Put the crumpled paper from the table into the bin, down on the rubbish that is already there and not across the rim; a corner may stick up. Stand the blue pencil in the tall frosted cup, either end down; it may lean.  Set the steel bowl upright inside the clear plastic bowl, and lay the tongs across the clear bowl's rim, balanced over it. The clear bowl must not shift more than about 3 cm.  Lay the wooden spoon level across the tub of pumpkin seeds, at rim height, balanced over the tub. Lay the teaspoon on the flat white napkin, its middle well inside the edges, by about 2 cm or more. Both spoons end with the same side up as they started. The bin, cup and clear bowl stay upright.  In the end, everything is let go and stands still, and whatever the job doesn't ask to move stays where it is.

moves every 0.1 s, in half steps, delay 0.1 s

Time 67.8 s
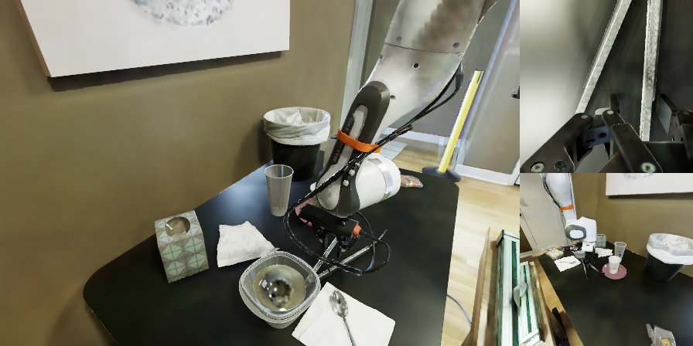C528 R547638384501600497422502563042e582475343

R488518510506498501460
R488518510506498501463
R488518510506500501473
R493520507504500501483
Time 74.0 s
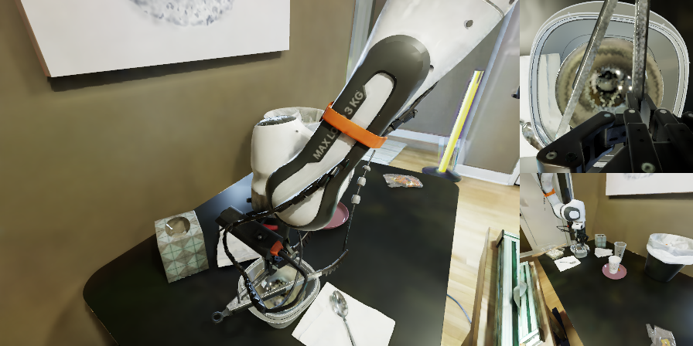C528 R502618352496600497429499570010e582471322

R502504500500500500522
R500502500500500500512
hold
hold
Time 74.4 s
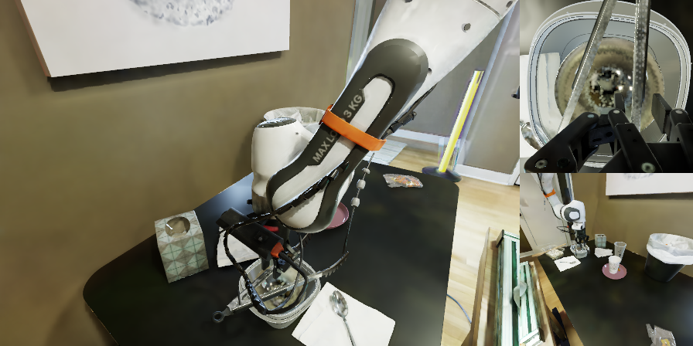C528 R502619352496600497429499570033e581471323

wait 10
R509476497
R515454496
R514426512
R517404525499502496500
R493426572499504494500
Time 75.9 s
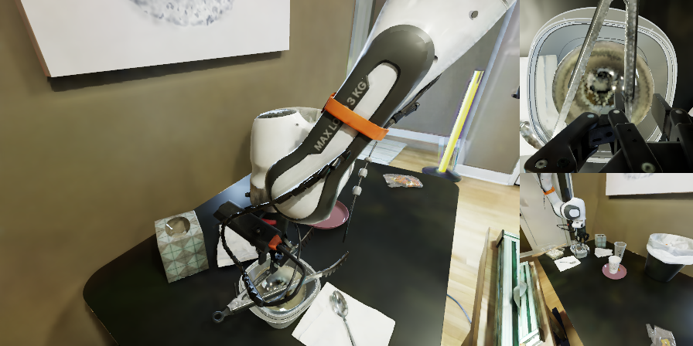C528 R500614353494600497428498570033e583470323

R466458608497508493500
R447506636497508491505
R439544653498506490505
R435580652498506490520
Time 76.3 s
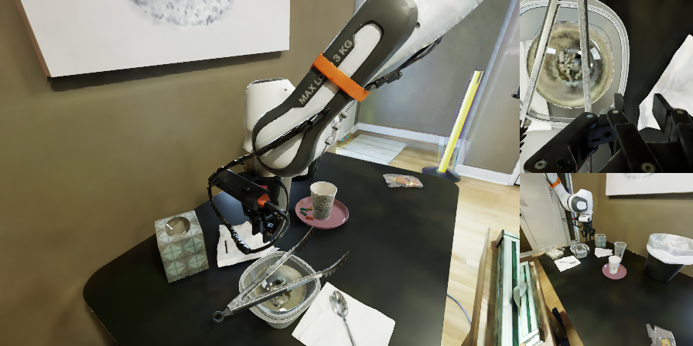C528 R496604368494600496431499572036e584470328

R430600643498506490516
R433604621497504491519
R436600606495504491509
R450586575497502493506
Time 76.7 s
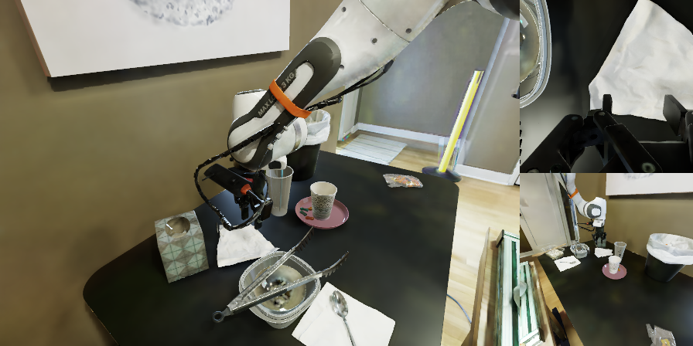C528 R489615390496600495434501575057e573483337

R462570551497502493500
R474548524
R481528505
R486514496
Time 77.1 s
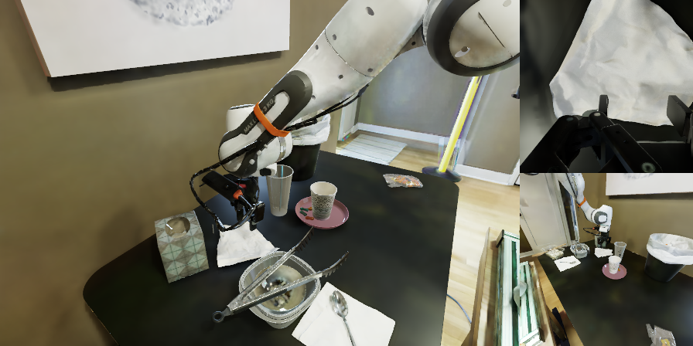C528 R485624399498600495435502576060e567494343

R491508495
R495506493
R499508496
R500508500
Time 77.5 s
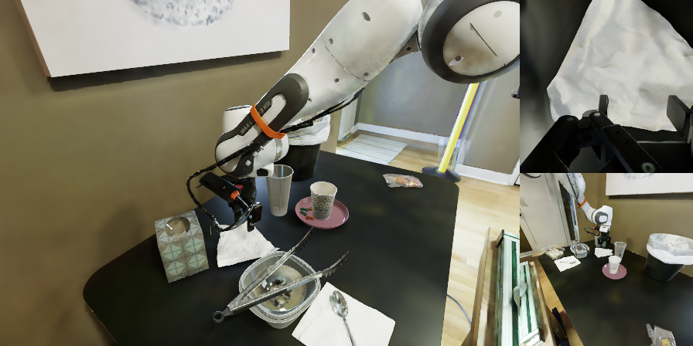C528 R483624399499600494435504576060e566496343

R502506500
R502504502
hold
hold
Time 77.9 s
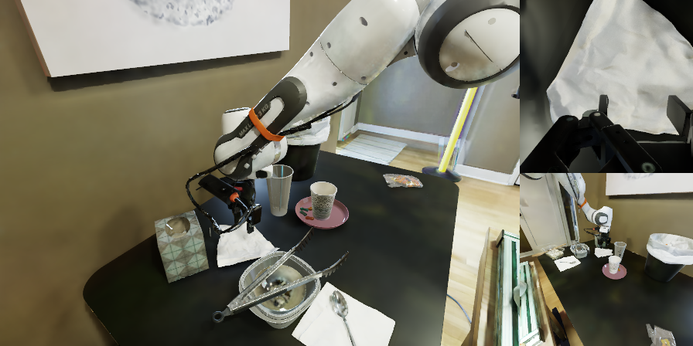C528 R483626398499600493435505575060e566497343

R502496502
hold
hold
hold
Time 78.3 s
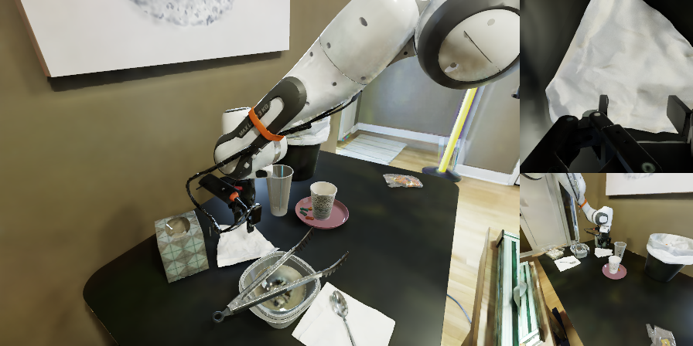C528 R483626399499600494435504576060e566497344

hold
R496518499
R490536501
R490558499
R488574498
R488574498
R486566500
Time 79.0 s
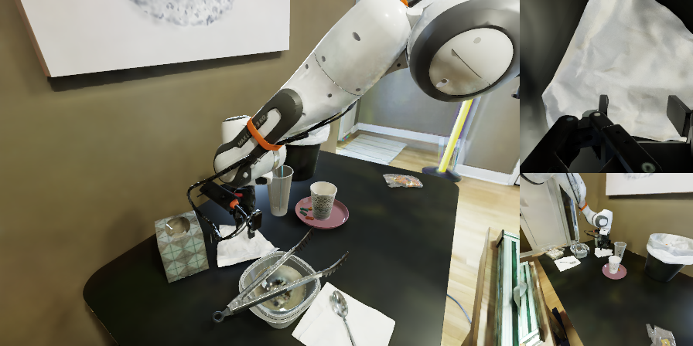C528 R484632398501600493435506576060e564501344

R486550502501500506500
R485538504501500506500
R512522504501494508500
R538514502501490508500
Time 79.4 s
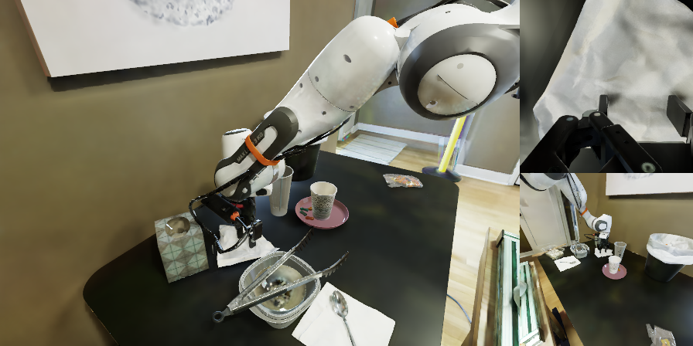C528 R484639397502600493435507576060e562506344

R577512501501480506500
R613510499501474504500
R636510496500468502500
R645510489500464502500
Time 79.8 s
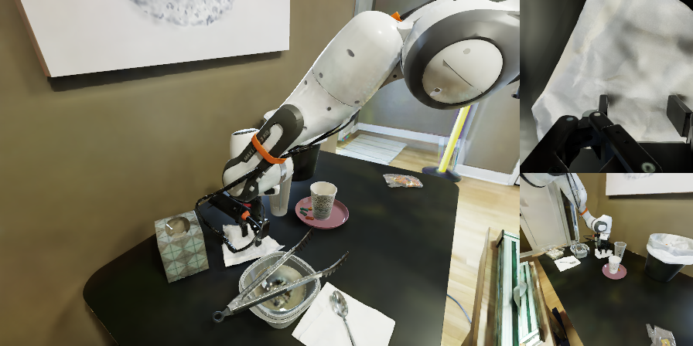C528 R490640399500600494430505571060e564502345

R648508482500460502500
R647508475500460502500
R642508467500460500500
R637508462500460500500
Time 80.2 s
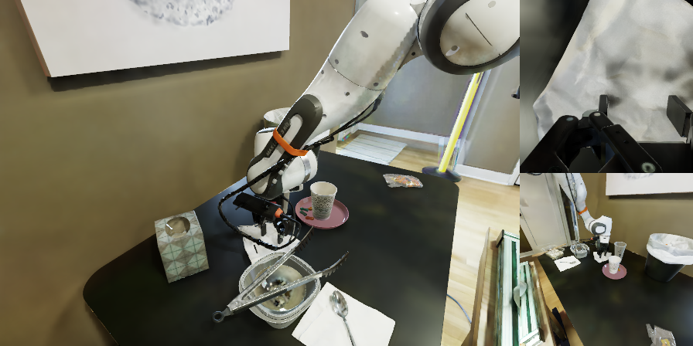C528 R506640400500600494419504559060e569494347

R619508461500466498500
R605508463500470498500
R577508469500478498500
R556508474500484500500
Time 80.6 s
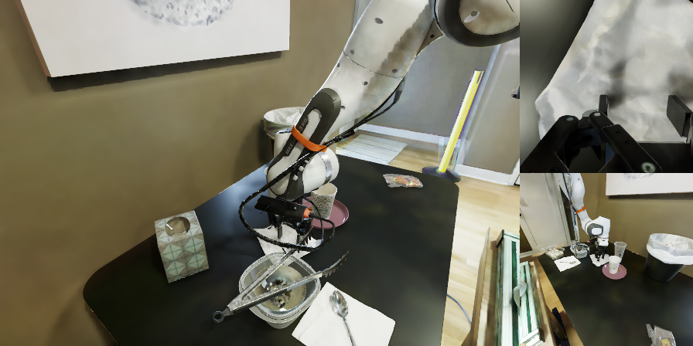C528 R518640398501600493413504549060e573488348

R541508480500488500500
R535508483500490500500
R531508484502490500500
R531508484502490498500
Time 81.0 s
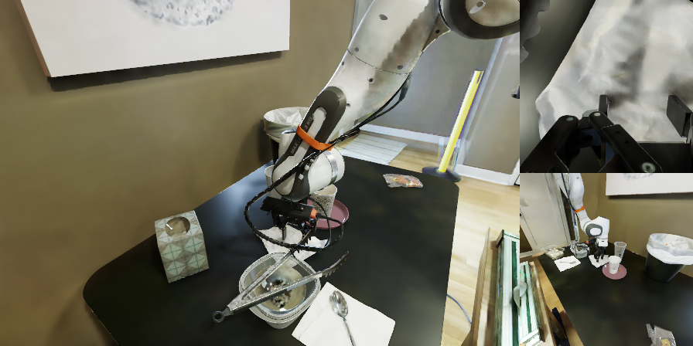C528 R521639397501600493411504546060e574486348

R531508484502490498500
R529508484502492498500
R529508484502492498500
R541510484502488500500
R555512484502482500500
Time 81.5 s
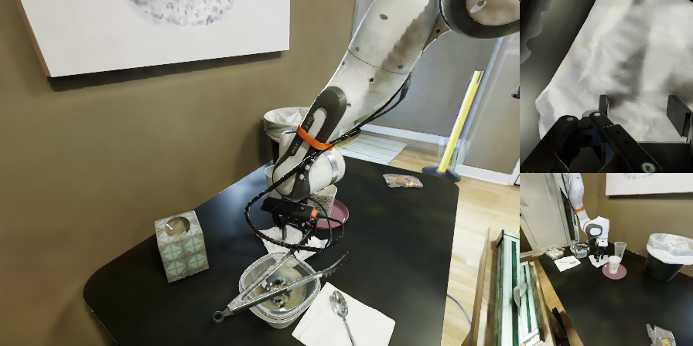C528 R521639397501600493411504546060e575486348

R580512478502474500500
R599510472500468498500
R612508468500464498500
R619508463500462498500
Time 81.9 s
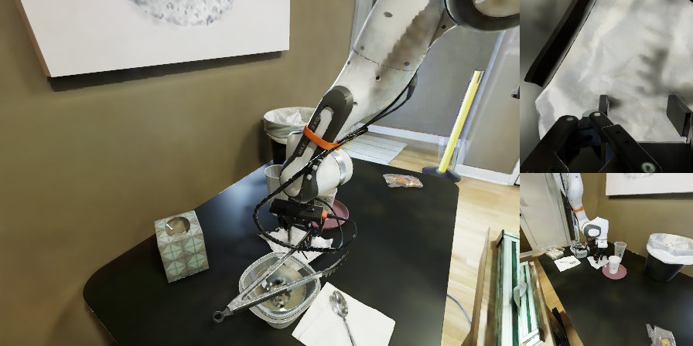C528 R527640396501600493407503538060e577484349

R617508459500464498500
R618508455500464498500
R614508452500466498500
R615508448500468498500
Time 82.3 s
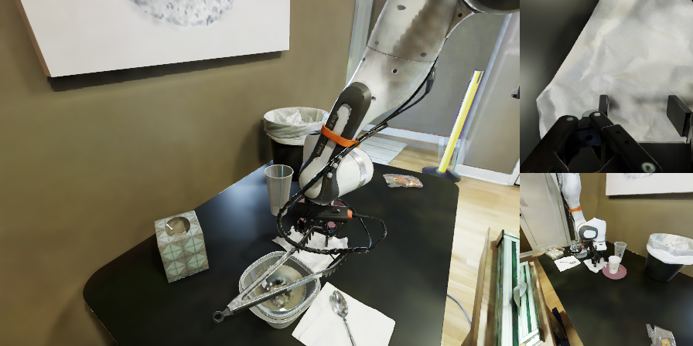C528 R539640393502600494403503524060e581480351

R615508446500472498500
R615508446500474498500
R621508447500478498500
R627508446501480496500
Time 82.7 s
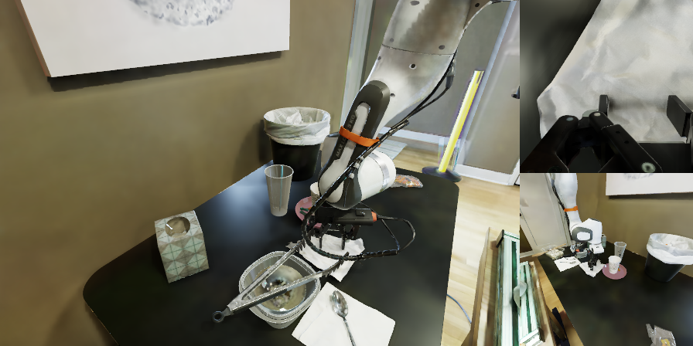C528 R549640390502600494401503516060e585477352

R634506453499482496500
R642506458499484496500
R644506469498488498500
R645506479498490498500
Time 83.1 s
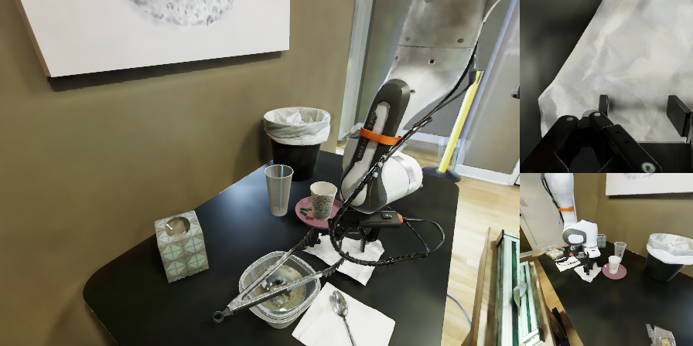C528 R564640386503600495401503510060e591473354

R643506489498492498500
R640506497500492498500
R635506502500492498500
R631506505500492498500
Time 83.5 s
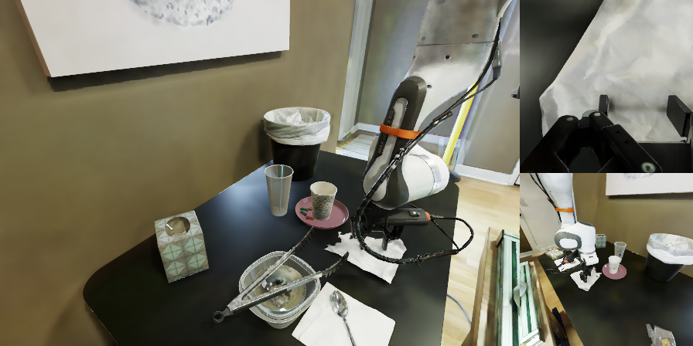C528 R578640388503600494401503510060e598472359

R628506509500492498500
R626506513500492498500
R623506514500492498500
R621506516500492498500
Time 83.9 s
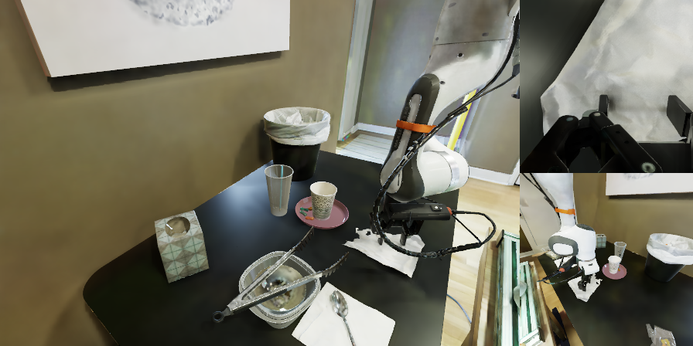C528 R596640392503600494401504511060e607471365

R620506520500494498500
R620506522502494498500
R620506524502494498500
R620506524502492498500
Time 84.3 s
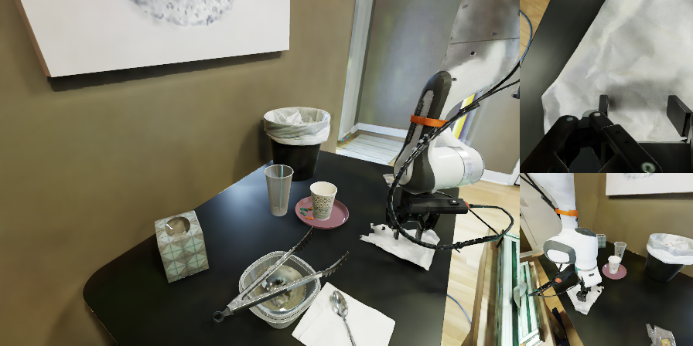C528 R610640398503600494401504512060e615471369

R616506525502492498500
R611508529502492500500
R606508532502492500500
R606508536500492500500
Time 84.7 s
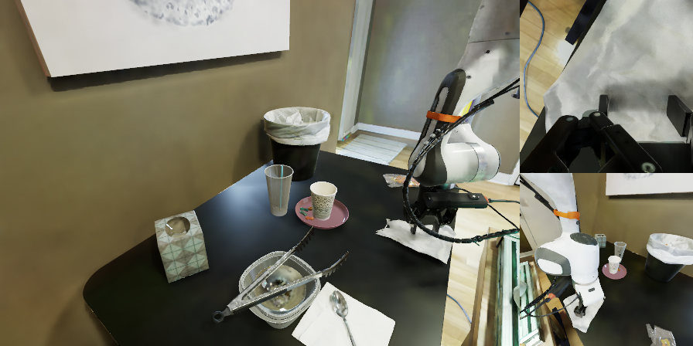C528 R624640402503600494401504512060e623471372

R598510535500492500500
R588512531498492500500
R571512525498492500500
R556512518498490500500
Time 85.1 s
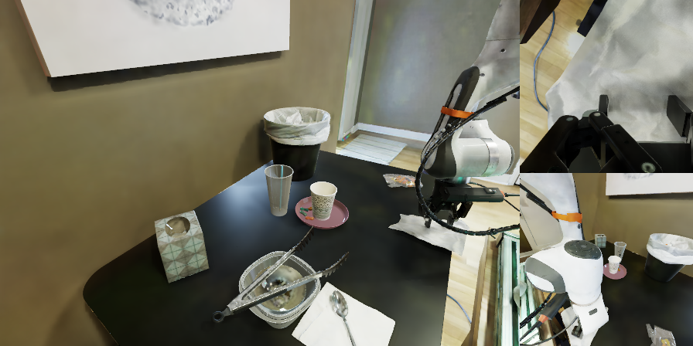C528 R639639408503600495401504513060e631471374

R535512509500490500500
R520512503500490500500
R508508499500490500500
R502504498500490500500
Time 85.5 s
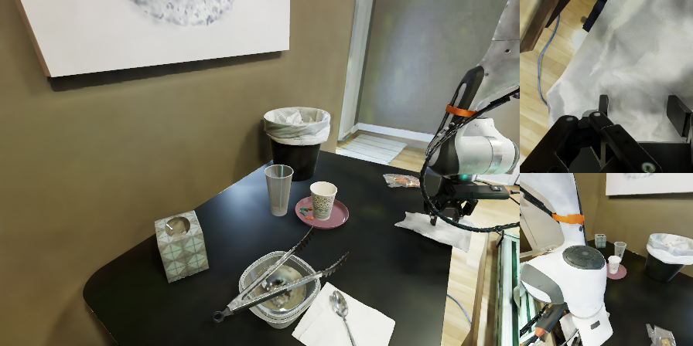C528 R645639411503600495401504513060e634472375

R500500502500490500500
R495496505500490500500
R497482510500490500500
R496468512500490500500
R497470510500490500500
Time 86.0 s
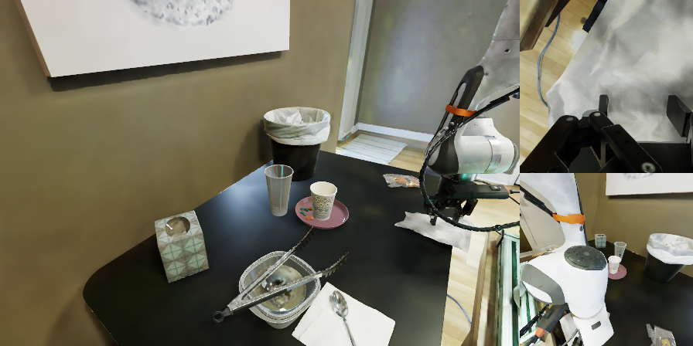C528 R645639412503600494401504513060e634472375

R495472505502492500500
R496478499502492500500
R497482495502492500500
R497484493500492500500
